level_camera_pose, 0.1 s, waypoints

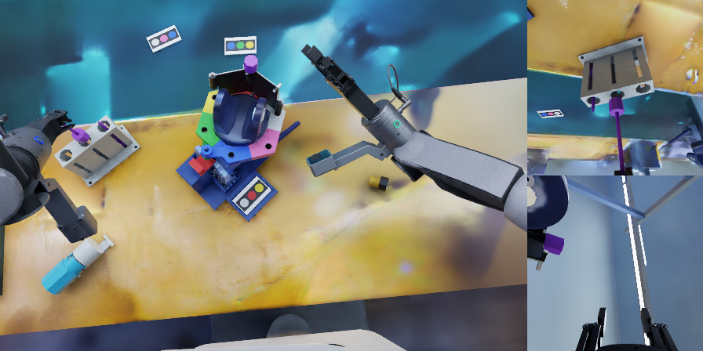R 45 579 342, -70 -48 53, 15 -82 -55, 42. L -391 622 263, -29 74 61, -91 -3 -40, 5. Camera 854, -6 97 25, 100 6 0
R511645336430452553515418445042 L402655316471574561409497460005

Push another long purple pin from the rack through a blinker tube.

R511645336430452553515418445043 L411643318483571569410517460000
